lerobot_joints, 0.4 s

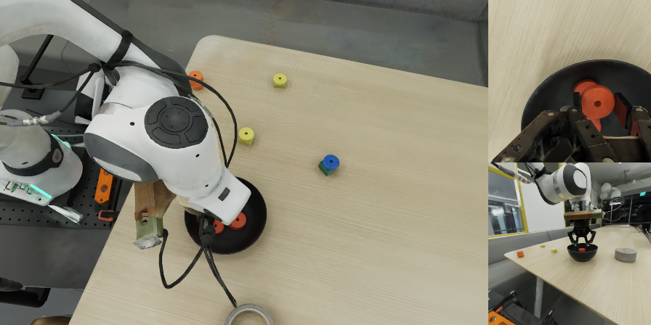R joints 0 -6 -16 -143 -3 138 -30, 443 -132 69, 0 -1 -100, -26 97 -1, 36. Camera 536 -342 731, -4 46 -89, 100 9 0
{"j1.pos": -0.5, "j2.pos": -6.4, "j3.pos": -16.2, "j4.pos": -143.2, "j5.pos": -2.5, "j6.pos": 138.5, "j7.pos": -30.3, "grip.pos": 43}

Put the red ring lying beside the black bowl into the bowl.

{"j1.pos": -0.2, "j2.pos": 0.5, "j3.pos": -16.4, "j4.pos": -141.7, "j5.pos": 1.2, "j6.pos": 142.9, "j7.pos": -35.9, "grip.pos": 0}
